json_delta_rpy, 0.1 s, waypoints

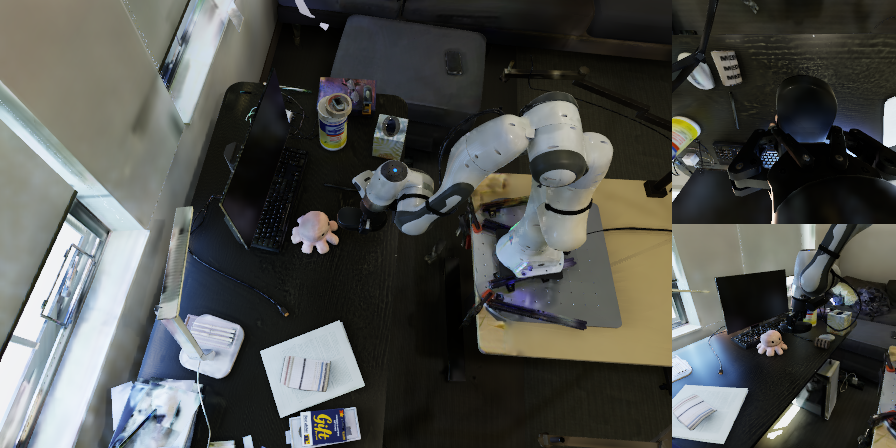R 535 -44 166, 22 -4 -98, 7 100 -3, 67. Camera 558 627 1514, 4 -44 -90, -100 -6 -1

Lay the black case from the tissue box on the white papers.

{"arm": {"position": {"x": 30.2, "y": 74.8, "z": -18.3}, "rotation": {"roll": 1.9, "pitch": -1.9, "yaw": -0.9}, "grip": 0.56}}
